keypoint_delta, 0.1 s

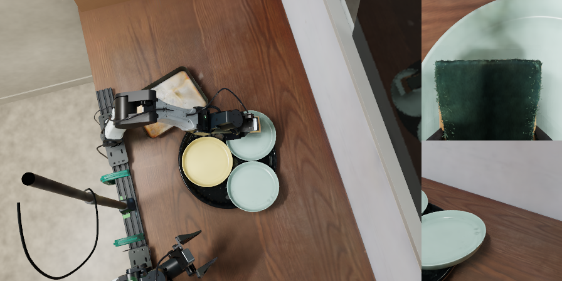R -15 1263 -63, 85 4 53, 52 -19 -83, 91. L 129 1400 354, 70 70 16, 8 15 -99, 43. Camera 1458, 0 98 21, 100 0 0

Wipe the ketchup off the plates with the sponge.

R500500500500500500500500500 L503527501490499535498512451
